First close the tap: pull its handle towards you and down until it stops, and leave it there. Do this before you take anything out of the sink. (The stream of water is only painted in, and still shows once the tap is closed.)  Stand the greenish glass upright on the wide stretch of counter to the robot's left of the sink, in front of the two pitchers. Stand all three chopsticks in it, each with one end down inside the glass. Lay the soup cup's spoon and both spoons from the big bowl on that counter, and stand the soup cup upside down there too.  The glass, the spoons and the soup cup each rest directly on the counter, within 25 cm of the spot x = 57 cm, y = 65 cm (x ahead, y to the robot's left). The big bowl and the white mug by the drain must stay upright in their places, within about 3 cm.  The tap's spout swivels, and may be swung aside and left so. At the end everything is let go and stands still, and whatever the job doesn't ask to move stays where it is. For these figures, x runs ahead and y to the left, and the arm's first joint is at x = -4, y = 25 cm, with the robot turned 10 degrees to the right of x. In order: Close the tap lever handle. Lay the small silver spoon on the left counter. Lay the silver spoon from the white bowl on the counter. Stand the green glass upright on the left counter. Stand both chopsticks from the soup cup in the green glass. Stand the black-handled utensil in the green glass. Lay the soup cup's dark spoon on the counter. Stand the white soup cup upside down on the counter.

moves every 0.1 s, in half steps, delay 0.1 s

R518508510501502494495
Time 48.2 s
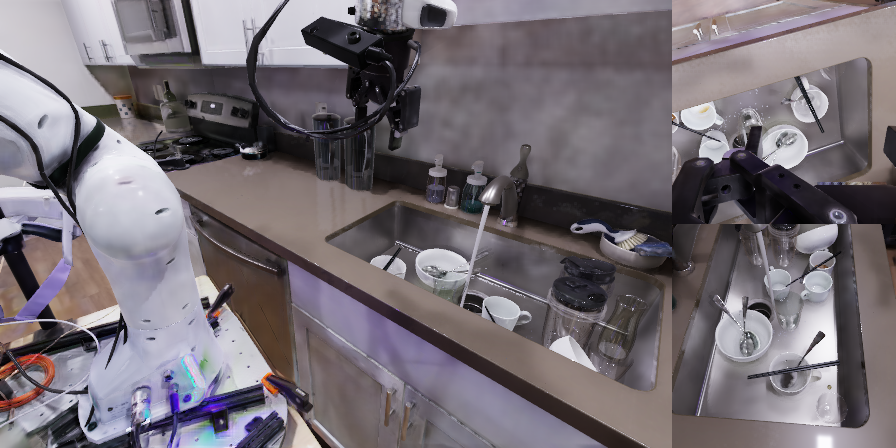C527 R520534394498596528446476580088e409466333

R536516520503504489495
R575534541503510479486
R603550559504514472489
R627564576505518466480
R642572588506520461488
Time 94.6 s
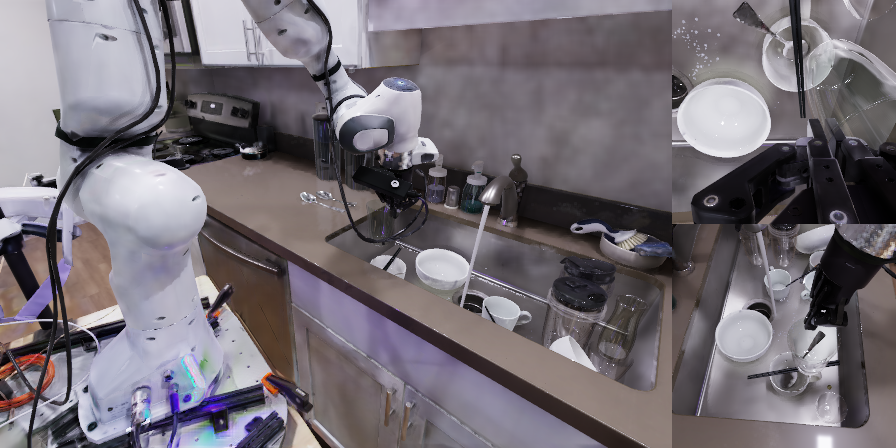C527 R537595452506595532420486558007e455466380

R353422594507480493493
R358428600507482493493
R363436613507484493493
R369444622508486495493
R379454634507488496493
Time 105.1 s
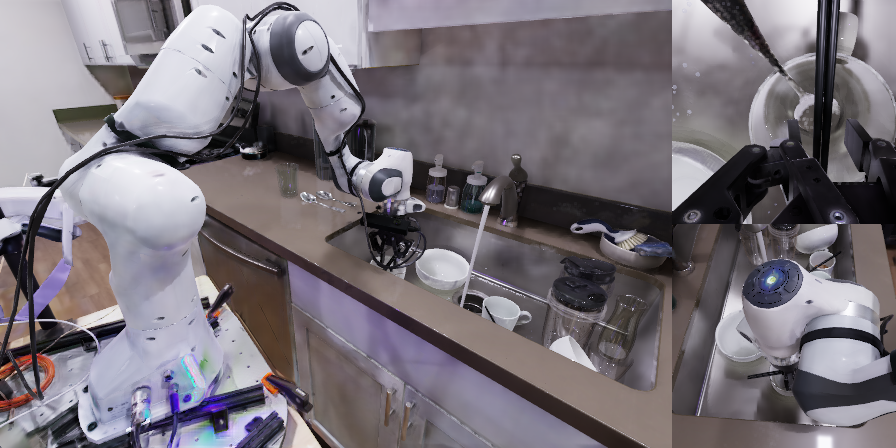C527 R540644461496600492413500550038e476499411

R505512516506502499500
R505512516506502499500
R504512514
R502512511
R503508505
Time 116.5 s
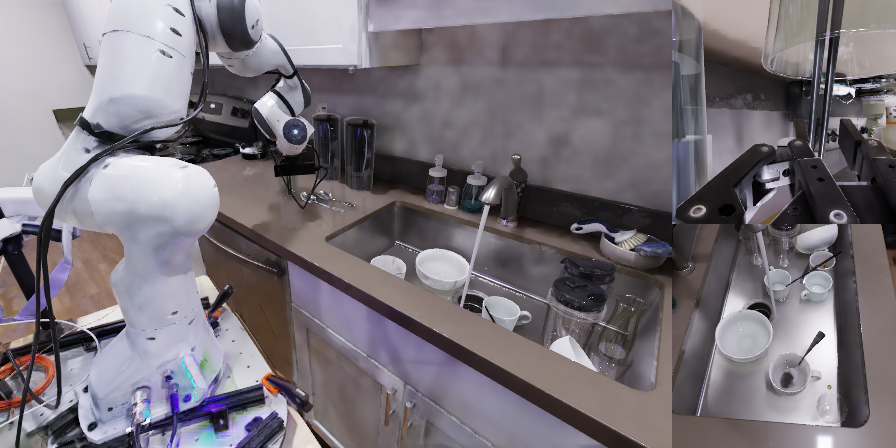C527 R454578554476539589403497476030e446483412

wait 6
R505490478
R509482457
R524474417497500499500
R536468383496500500500
R556490355486500497500
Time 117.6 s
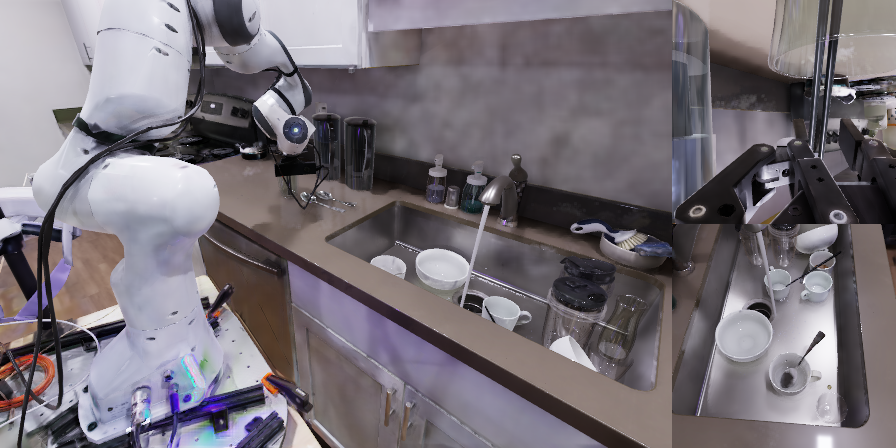C527 R457577549478540589403497477030e446480409

R569514339478500495500
R578546334467500492500
R580568337461500491500
R583582342459500490500
R586586347458502489500
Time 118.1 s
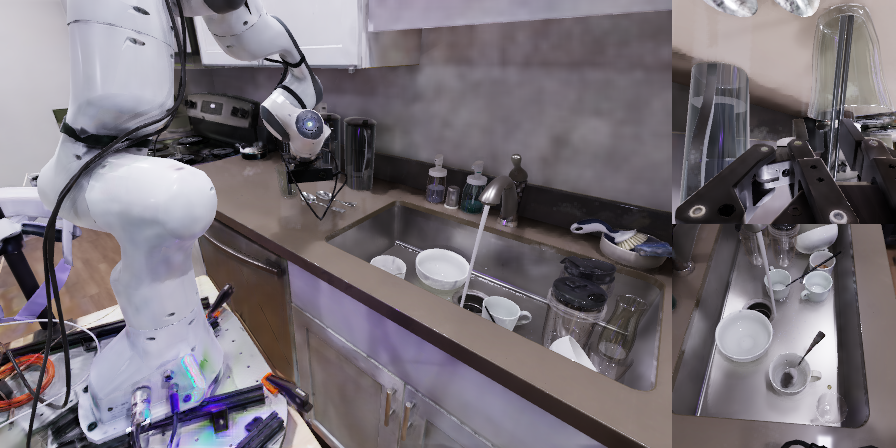C527 R473583523482554582402499479030e446471397

R591584351458504489500
R596582355457506487500
R601576359457506487500
R606572363458508486500
R612566366460510485500
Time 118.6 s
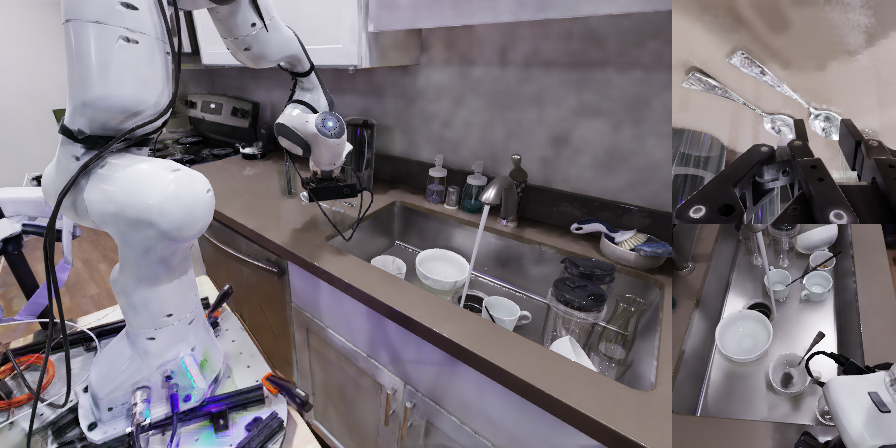C527 R491600496489575565402502482030e449470393

R618566368461512482500
R623564372461514482500
R628566376460514480500
R635566380461516479500
R640566384463516478500
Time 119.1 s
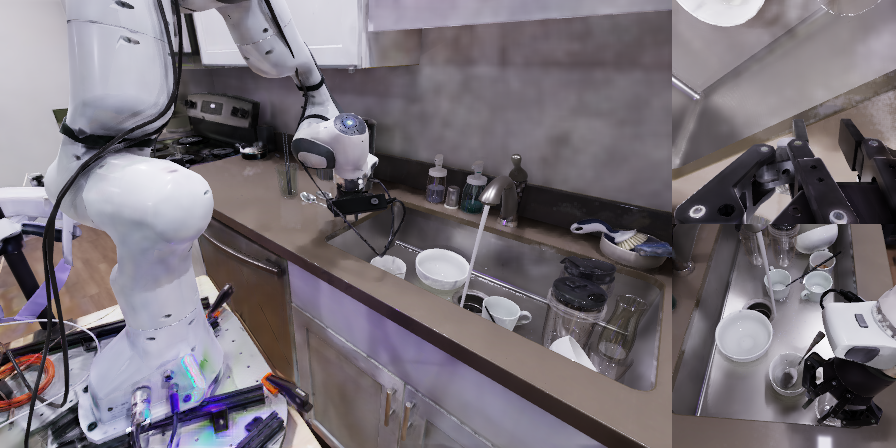C527 R514610470503589546401509489030e453471393

R644564387463518478500
R649562388462520477500
R654560392464520476500
R657558400464520473500
R659558403464518473500
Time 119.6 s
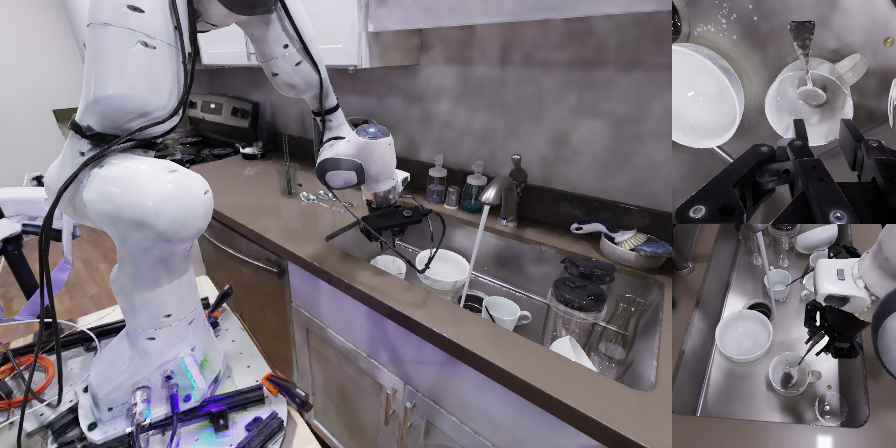C527 R539620445518595523402519498030e459476398

R661560407463518471500
R663562406463518471500
R666562406462518469500
R666562406461516472500
R665562409461516472500
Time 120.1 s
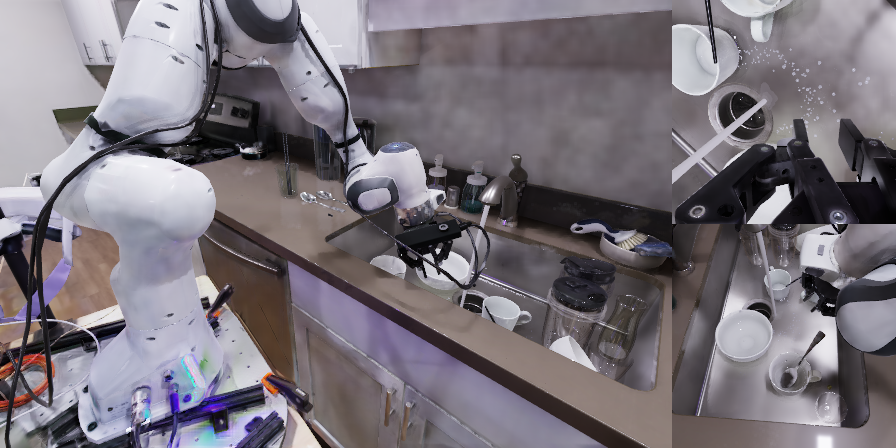C527 R565627423533594500406533505030e465489409

R647558425465512474500
R627554440470510479500
R597546463478506483500
R574538480483504487500
R549528495488500491500
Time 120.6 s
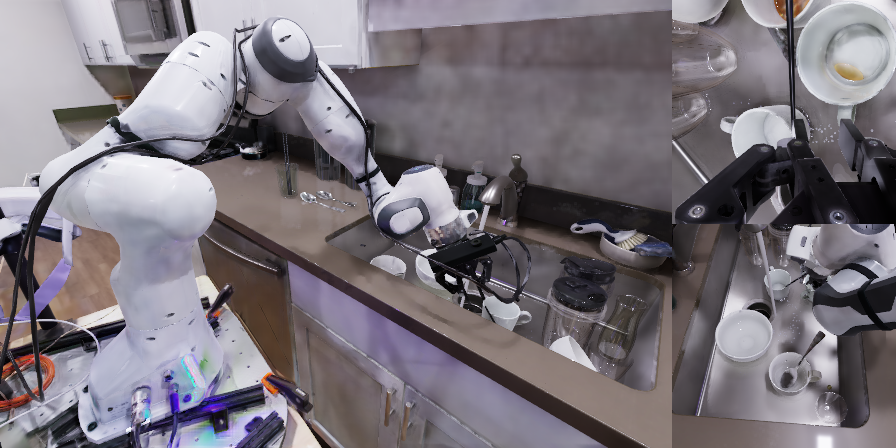C527 R586634407544588481411545507030e471507419

R532522506492498495500
R519516512
R514514515
R511512514
R510512513
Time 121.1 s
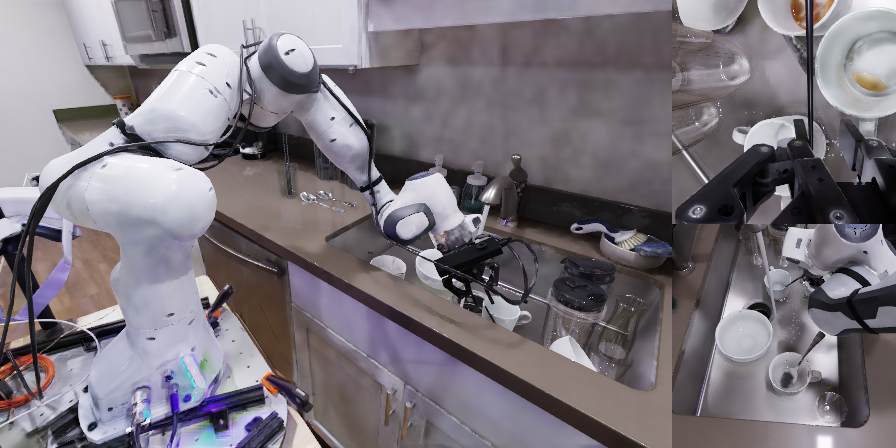C527 R590635406546586478413548506030e472513421

R508514509
R505512504
R503510501
R502504499
hold
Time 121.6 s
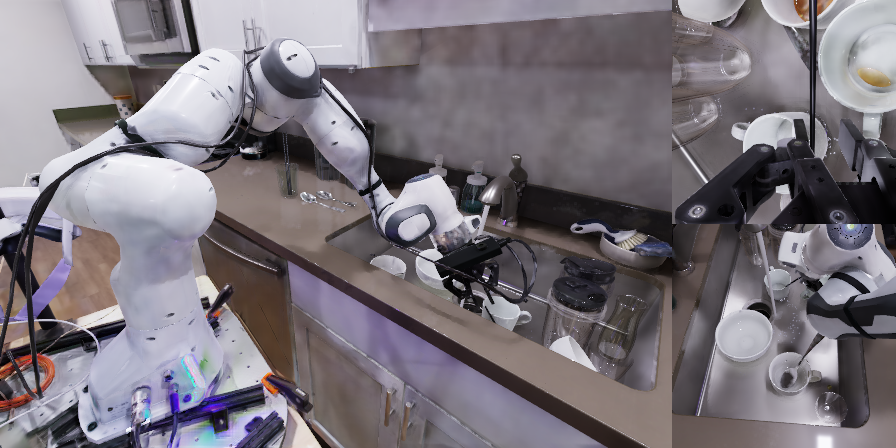C527 R591637407546586477413549504030e472515422

hold
hold
hold
hold
hold
R503514501501500502486
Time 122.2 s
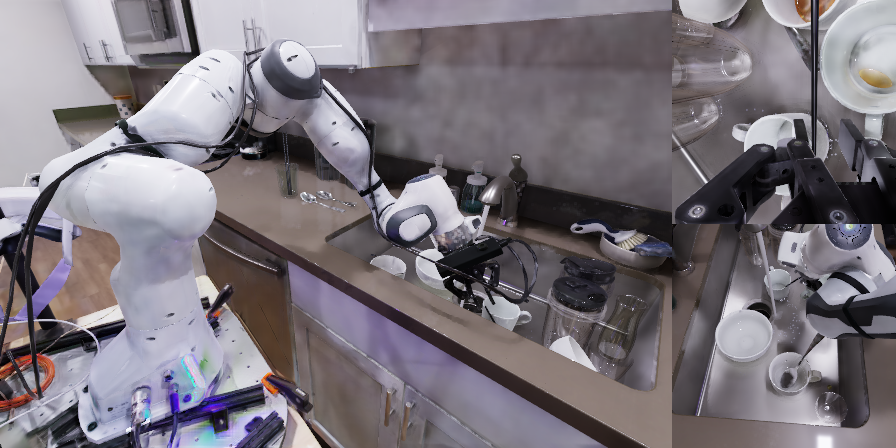C527 R591637407546585477413549504030e473515422

R509528499501502502486
R515538498503500501490
R520546497
R521548496
R523544495
